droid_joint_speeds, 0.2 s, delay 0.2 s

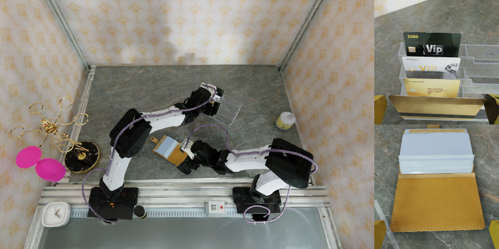R joints 63 85 27 12 5 5, 172 1 35, 39 59 -71, 83 -55 0, 92. L joints -44 120 85 2 -14 -8, 422 -109 127, 72 -45 -53, -52 -85 1, 84. Camera -189 15 960, 49 -2 -87, -1 -100 2

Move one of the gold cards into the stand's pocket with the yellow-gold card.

[0.01, 0.00, -0.01, 0.01, 0.02, -0.01, 0.00, 0.00, -0.01, -0.02, 0.00, -0.01, 0.00, 0.21]
